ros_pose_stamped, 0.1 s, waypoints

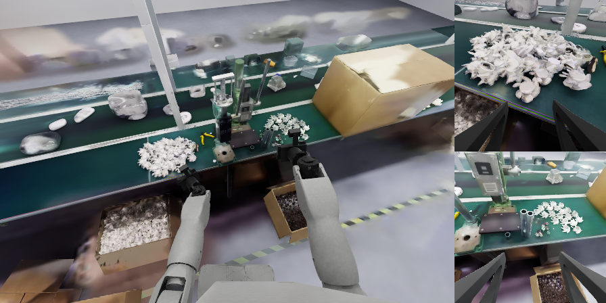R 626 -203 269, 86 5 -51, 11 -99 8, 72. L 602 304 40, 74 55 -38, 60 -80 0, 59. Base. Camera 161 61 895, 57 0 -83, 0 -100 0
right_pose: {position: {x: 0.6263, y: -0.2033, z: 0.2686}, orientation: {x: 0.865, y: 0.069, z: 0.497, w: 0.008}}
right_gripper: {position: 0.0724}
left_pose: {position: {x: 0.6023, y: 0.3038, z: 0.0399}, orientation: {x: -0.788, y: -0.263, z: -0.529, w: 0.173}}
left_gripper: {position: 0.0591}
base: {forward: 0.0000, left: 0.0000, turn_left: 0.000}

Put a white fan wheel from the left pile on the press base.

right_pose: {position: {x: 0.6264, y: -0.2026, z: 0.2692}, orientation: {x: 0.868, y: 0.067, z: 0.491, w: 0.011}}
right_gripper: {position: 0.0732}
left_pose: {position: {x: 0.6021, y: 0.3066, z: 0.0403}, orientation: {x: -0.786, y: -0.268, z: -0.528, w: 0.177}}
left_gripper: {position: 0.0596}
base: {forward: -0.0002, left: 0.0003, turn_left: 0.001}
